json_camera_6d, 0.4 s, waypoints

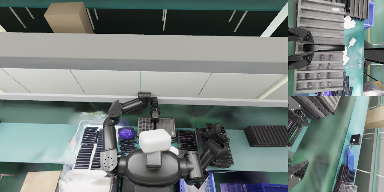R 498 259 1231, -30 -31 90, 92 -33 20, 92. L 98 231 1239, 6 77 63, -100 3 5, 20. Camera 1417, 0 -54 -84
{"right": {"position": [0.498, 0.259, 1.231], "rotation": [-0.237, -0.892, -0.385, 0.923, -0.330, 0.196], "gripper": 0.092}, "left": {"position": [0.098, 0.231, 1.239], "rotation": [-0.015, 0.634, -0.773, -0.998, 0.033, 0.047], "gripper": 0.020}}

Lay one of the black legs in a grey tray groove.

{"right": {"position": [0.498, 0.259, 1.231], "rotation": [-0.237, -0.892, -0.385, 0.923, -0.330, 0.196], "gripper": 0.092}, "left": {"position": [0.100, 0.229, 1.245], "rotation": [-0.053, 0.634, -0.771, -0.998, 0.001, 0.069], "gripper": 0.007}}
